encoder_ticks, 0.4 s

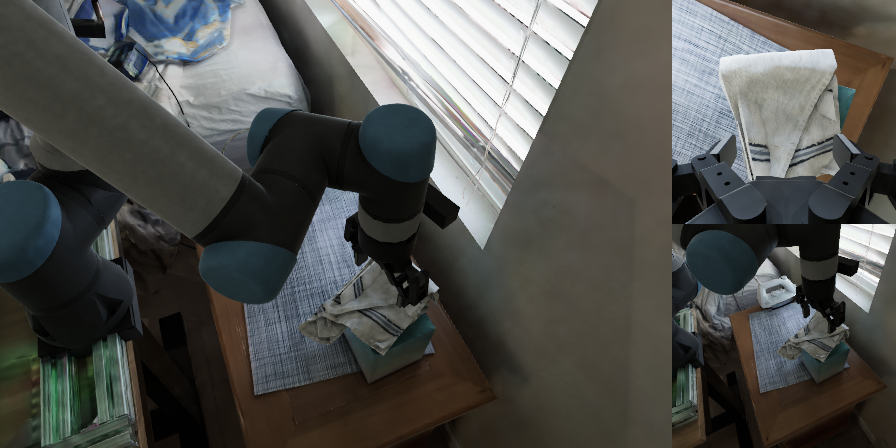R joints -219 -82 125 -134 -88 -56, 440 -177 208, 3 1 -100, 29 -96 0, 85. Camera 247 -465 788, 23 56 -79, 92 -38 0
-446,1119,3466,524,1042,1410,85

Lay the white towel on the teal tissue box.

-447,1090,3447,569,1042,1409,85
